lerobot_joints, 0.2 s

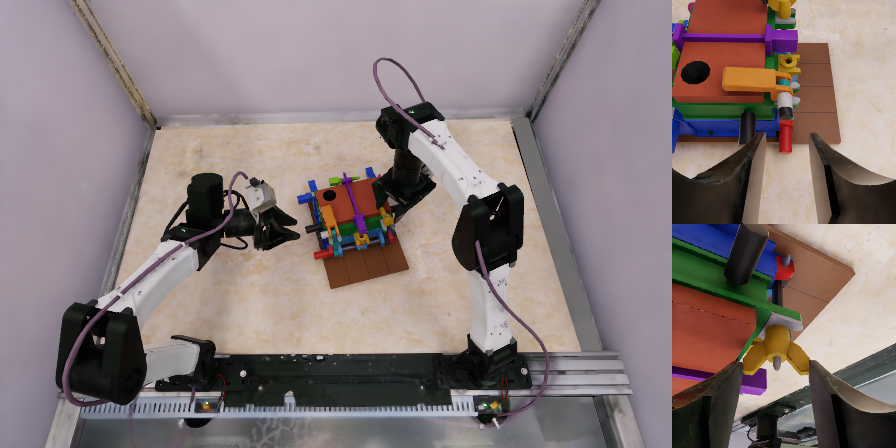R joints 24 120 116 -90 0 72, 329 -119 144, -7 0 -100, -74 -67 5, 49. L joints -13 71 41 0 60 25, 270 97 180, 22 -94 -25, -97 -24 6, 32. Camera -159 -17 945, 49 3 -87, 0 -100 -3
{"right_j1.pos": 24.4, "right_j2.pos": 119.7, "right_j3.pos": 116.2, "right_j4.pos": -90.2, "right_j5.pos": 0.0, "right_j6.pos": 71.9, "right_grip.pos": 57, "left_j1.pos": -13.1, "left_j2.pos": 71.3, "left_j3.pos": 40.9, "left_j4.pos": -0.4, "left_j5.pos": 60.3, "left_j6.pos": 24.5, "left_grip.pos": 37}

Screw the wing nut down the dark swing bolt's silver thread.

{"right_j1.pos": 24.3, "right_j2.pos": 115.9, "right_j3.pos": 110.2, "right_j4.pos": -87.0, "right_j5.pos": 0.1, "right_j6.pos": 86.8, "right_grip.pos": 8, "left_j1.pos": -13.1, "left_j2.pos": 71.3, "left_j3.pos": 40.9, "left_j4.pos": -0.4, "left_j5.pos": 60.3, "left_j6.pos": 24.5, "left_grip.pos": 38}
